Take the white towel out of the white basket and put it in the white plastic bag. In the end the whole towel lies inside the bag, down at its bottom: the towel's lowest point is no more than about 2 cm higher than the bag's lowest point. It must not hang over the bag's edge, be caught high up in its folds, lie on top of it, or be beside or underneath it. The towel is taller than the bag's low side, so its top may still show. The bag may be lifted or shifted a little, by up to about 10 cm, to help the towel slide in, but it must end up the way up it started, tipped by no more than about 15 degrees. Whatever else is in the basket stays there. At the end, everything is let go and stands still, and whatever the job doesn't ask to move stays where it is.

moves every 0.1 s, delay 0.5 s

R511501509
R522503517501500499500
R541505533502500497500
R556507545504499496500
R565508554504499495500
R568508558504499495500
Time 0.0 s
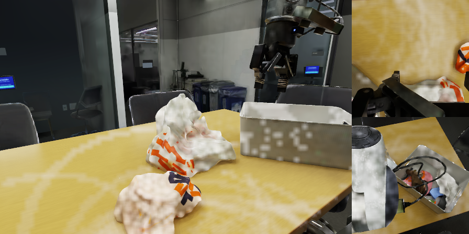C515 R560523389487598487414482452088e631417302

R568507560504498495500
R567507561504498495500
R567507562504498494500
R567508562504498494500
R568508563504498494500
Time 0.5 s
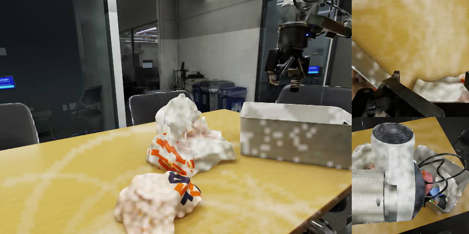C515 R579525402490599491413487453088e630416305

R568508563504498494500
R569508563504498493500
R570509564504497493500
R566514561503497493500
R563520558503497494500
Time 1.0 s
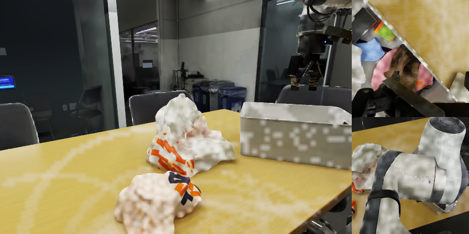C515 R604528422495600496412494453088e628416316

R553524550502498494500
R544525544502498495500
R531520535502498496500
R522515528501498498500
R512507520
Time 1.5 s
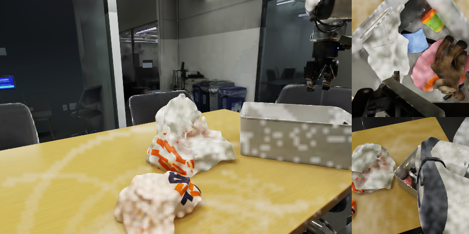C515 R629532442501600501412501453088e626418330

R507501514
R504498511
R502497508
R502497507
R502497506
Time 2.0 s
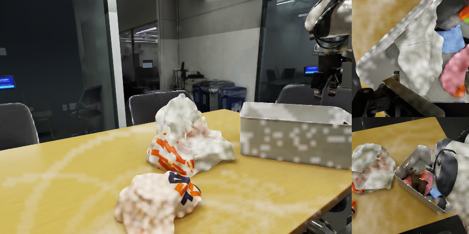C515 R641540452506600502412507452088e624422342

R502498505
R502499504
R501500502
hold
hold
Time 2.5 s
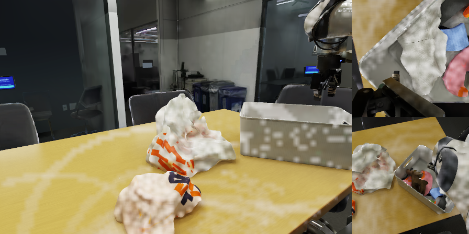C515 R641540454506600503413507452088e624423344

hold
hold
hold
hold
hold
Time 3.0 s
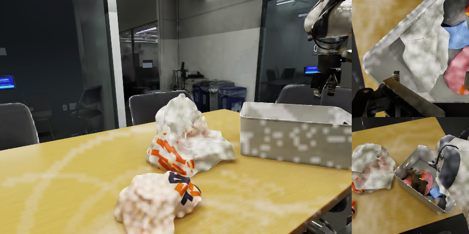C515 R642540455506600503413507451088e624423345

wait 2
R500511502
R500522505500499500500
R502544508
R504562512
R505572511
R506575509
R505564507
R504552507
R502536507
R501525508
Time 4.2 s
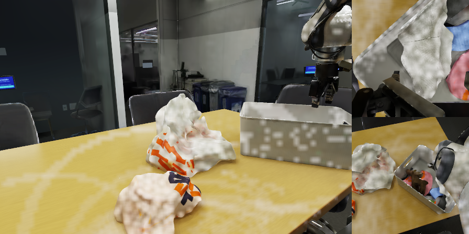C515 R642553456505600502413506451088e622427352

R500515507
R500510506
R501504507502499500460
R503499509502499500460
R506496510502499500460
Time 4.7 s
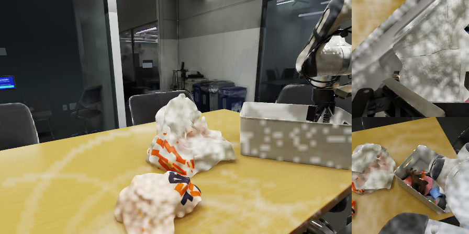C515 R644573457506600501413506451088e621435364

R507494510502499501460
R508494509501499501460
R507494508501499501460
R503496505500500501460
R501498501500500501463
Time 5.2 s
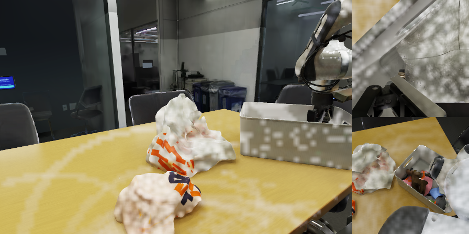C515 R645574459506600502413507450065e621437366

R498487500499500501463
R497475500499500501463
R495462500
R495452498
R492438494
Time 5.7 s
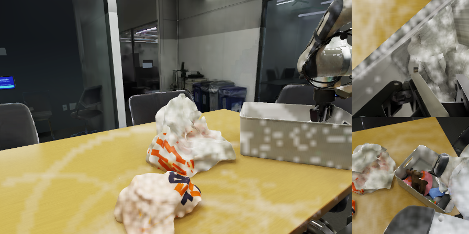C515 R647572462506600504414507450037e622436365

R490429491
R486418489
R482412489
R482411488500502497490
R483412488500502497490
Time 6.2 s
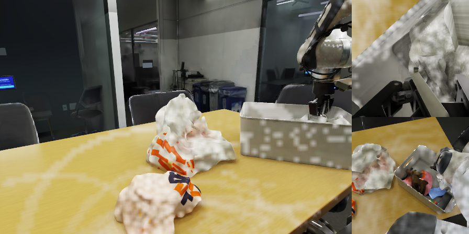C515 R646561463504600503414505450037e623433361

R486423489500502497490
R489432490500502497490
R493449492500503496490
R496461494500503496490
R499478496500503496490
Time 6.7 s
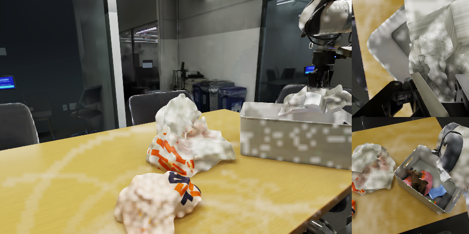C515 R639530462503600503415504448037e624425348

R502489497499503496490
R503496497499503496490
R504498497499503496490
R504498498500503496490
R504498499500503496490
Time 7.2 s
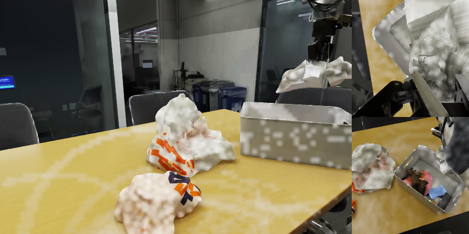C515 R634510460502600504415504448037e624421340

R502498499500502496490
R501498499
R500498499
hold
R501499498
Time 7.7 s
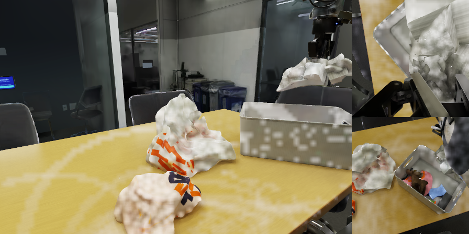C515 R635509460504600503414505449037e624421339

hold
hold
hold
hold
hold
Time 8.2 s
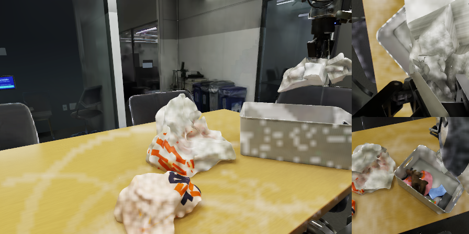C515 R635509460506600503414507450037e624421339

hold
R484501497500502501490
R469501494500504501490
R443500489500509500490
R423500485500512500490
R411500481500514500490
R408500480501514500490
R411500480501515500490
R413500480500516500490
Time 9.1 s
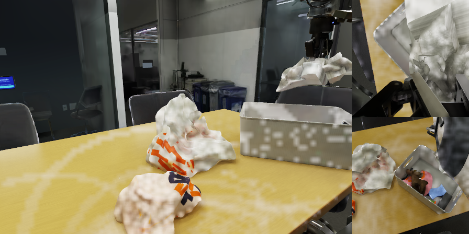C515 R629509459506600503412507454037e623421338

R414501481500516500490
R414500483500516500490
R413499487500516499490
R412500490500516499490
R411502493499516499490
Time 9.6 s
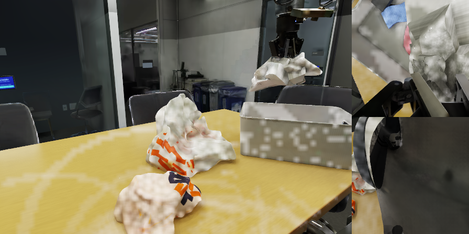C515 R593508452506600502405507470037e618420336

R409504495499516499490
R408507496499517499490
R407510497499517500490
R416531498499515500490
R426550500498513500490
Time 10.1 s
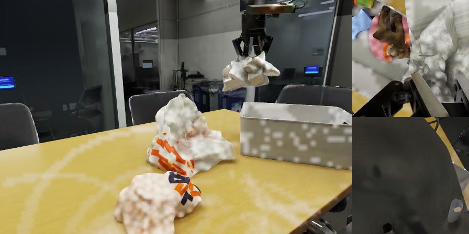C515 R559507443506600502401506489037e611421336

R450574504498509499490
R468590509499505500490
R482592512
R491590510
R495580507
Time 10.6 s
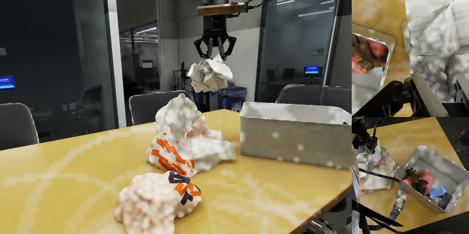C515 R528511436507600501401507508037e599427343

R497572505
R498560505
R499552504
R499543505
R499538504
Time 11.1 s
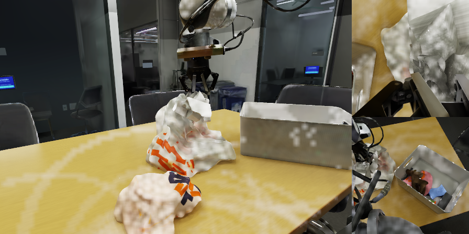C515 R520543437508600499401508511037e590436352

R499533504
R499531504
R499523504
R500516504
R500511504
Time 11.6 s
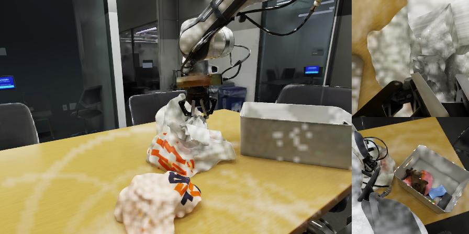C515 R520561437508600499401508511037e586442356

R500508504
R500507504
R500507504
R500507503
R500506502
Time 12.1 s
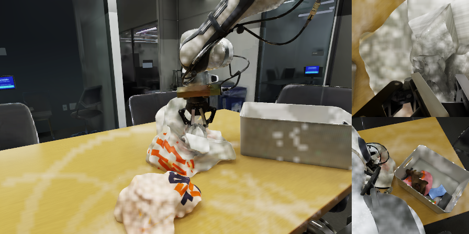C515 R520567437508600499401508511037e584445358

R500504501
hold
hold
hold
R499499499
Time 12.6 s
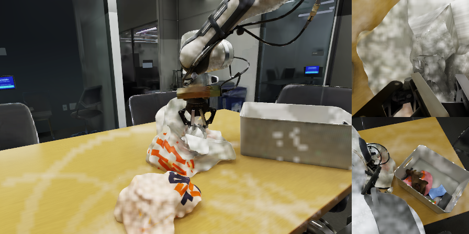C515 R519568438507600500401507512037e584445358

R499499499
R499499499
R499499499
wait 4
R500499500500500500540
R500499500500500500540
R500499500500500500540
R500499500500500500540
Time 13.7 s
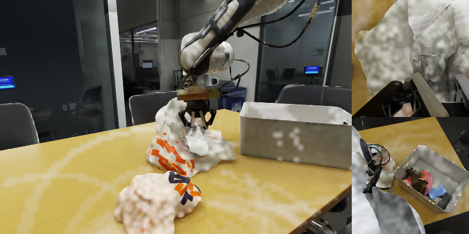C515 R519569438507600499401507512036e584446359

R500499500500500500534
R500499500500500500525
R500499500500500500516
R500499500500500500507
hold
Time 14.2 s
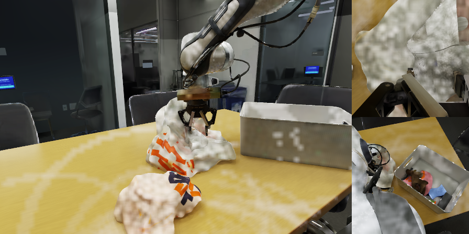C515 R519569438507600499401507512058e584446359

hold
hold
hold
hold
hold
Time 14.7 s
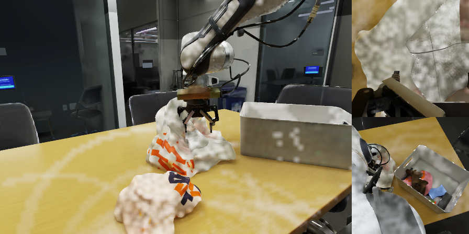C515 R519569438507600500401507512088e584445358

hold
R501488499
R501475499
R502453498
R505436496
R509425492
R513422489
R514432487
R515442487
R513459488
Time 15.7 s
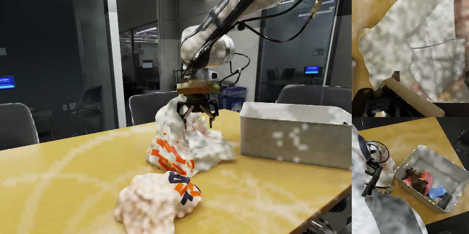C515 R519559439506600500401506513088e587441356

R512470489
R509485492
R507496493
R505502494498498499500
R504504495498498499500
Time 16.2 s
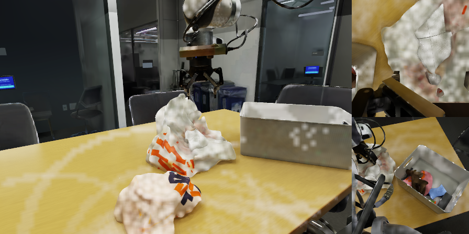C515 R522532437506600501401506514088e593432349

R504503496
R503503496
R503502497
R502501498
hold
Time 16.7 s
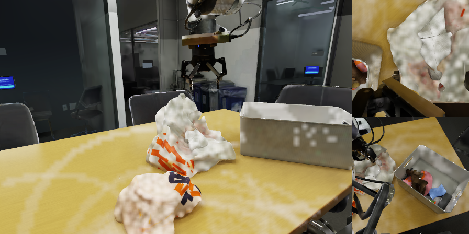C515 R524528436507600501401506514088e595430346

hold
hold
hold
R499499499
R498499498
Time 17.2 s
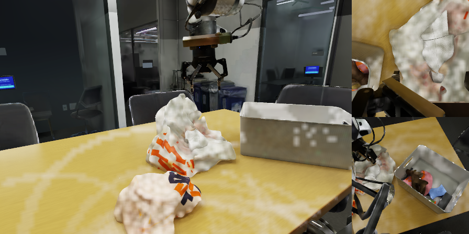C515 R525529435508600500401508513088e595430346

R498499498
hold
hold
hold
hold
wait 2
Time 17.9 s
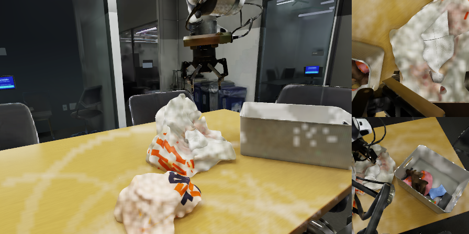C515 R525529435507600500401507512088e595430346

hold
hold
hold
hold
hold
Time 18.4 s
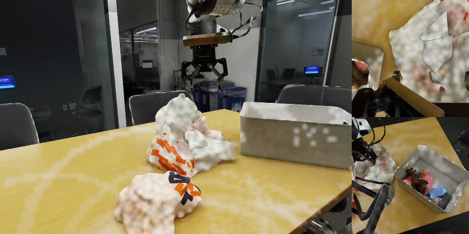C515 R524528435507600500401507512088e595430346

hold
hold
hold
hold
hold
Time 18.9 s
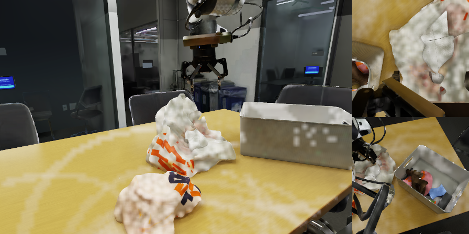C515 R524529435507600500401507512088e595430346

done
